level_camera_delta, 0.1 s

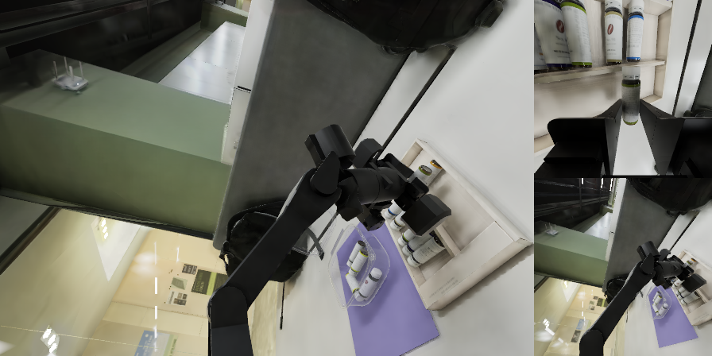R -135 333 412, 8 89 46, 20 -46 86, 19. Camera 390, -45 13 88, 29 96 0

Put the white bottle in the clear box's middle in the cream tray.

R508501501500493496494
